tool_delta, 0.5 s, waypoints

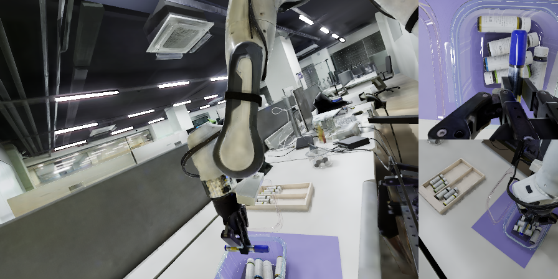R -32 335 450, 0 100 0, -48 0 -88, 16. Camera 434, -3 6 100, 92 38 0

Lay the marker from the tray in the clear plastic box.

R497499525500501499484
